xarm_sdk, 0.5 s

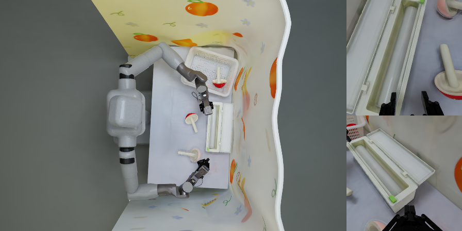R 484 -301 144, 59 62 -52, 73 -69 0, 0. L 486 23 120, 19 -59 -79, -97 -21 -8, 45. Camera 280 -67 1999, -1 3 -100, 100 -1 -1
right.set_servo_cartesian([483.7, -301.1, 144.4, -180.0, -58.5, 46.6])
right.set_gripper_position(0)
left.set_servo_cartesian([486.2, 23.3, 120.3, -174.0, -37.6, -81.6])
left.set_gripper_position(546)

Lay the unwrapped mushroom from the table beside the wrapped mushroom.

right.set_servo_cartesian([480.2, -310.0, 144.0, -179.7, -59.3, 46.0])
left.set_servo_cartesian([391.0, -31.0, 90.1, -179.5, -43.8, -71.5])
left.set_gripper_position(559)
